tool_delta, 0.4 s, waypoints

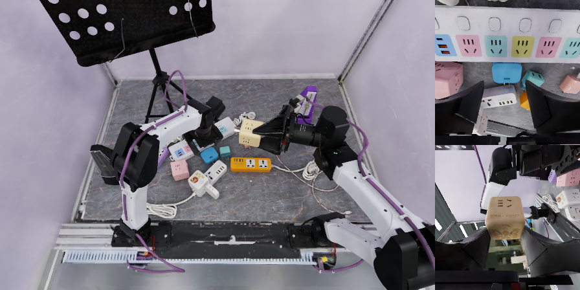R 95 540 332, -96 6 28, 4 100 -7, 57. L -68 788 433, -12 97 20, 83 -1 55, 75. Camera 850, -3 87 49, 100 3 0

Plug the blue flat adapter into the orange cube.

R500500500500500500486 L493505526501502501501
